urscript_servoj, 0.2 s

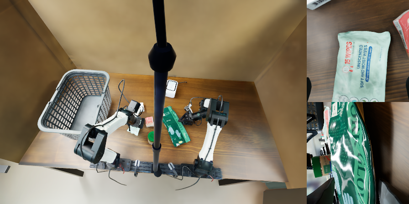R joints -10 139 85 -81 -57 -50, 316 -161 32, -23 89 -39, 11 -38 -92, 53. L joints -20 81 44 -37 -3 -9, 264 162 70, 29 -6 -96, -20 -98 0, 101. Camera -147 15 979, 54 3 -84, 8 -100 1
servoj([-0.1709, 2.4269, 1.4894, -1.4059, -0.9865, -0.8663]) # right
rq_move(124) # right
servoj([-0.3453, 1.4096, 0.7597, -0.6405, -0.0493, -0.1575]) # left
rq_move(1) # left

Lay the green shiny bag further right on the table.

servoj([-0.1186, 2.3812, 1.4061, -1.3188, -1.0075, -0.7852]) # right
rq_move(121) # right
servoj([-0.3664, 1.4643, 0.6925, -0.5610, -0.0462, -0.1605]) # left
rq_move(0) # left
